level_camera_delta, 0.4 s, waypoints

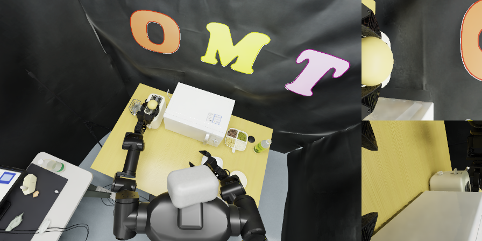R 110 1201 279, -63 50 59, 69 0 73, 92. L -175 1144 646, 29 16 94, 95 0 -30, 70. Camera 1343, 2 91 41, 100 -2 0

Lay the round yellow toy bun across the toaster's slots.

R500500500 L503514506500500500459
